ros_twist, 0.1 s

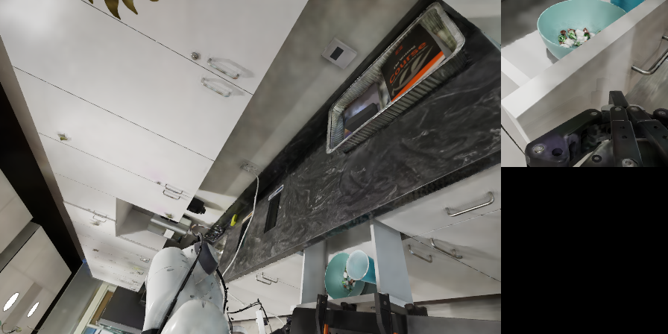R 182 338 -91, 62 -60 -50, -69 -72 0, 0. Camera 70 -543 529, 57 80 -20, 25 -40 -88

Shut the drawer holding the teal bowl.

twist: {linear: {x: 0.052, y: 0.005, z: 0.001}, angular: {x: 0.00, y: 0.01, z: 0.05}}
gripper: {position: 0.000}
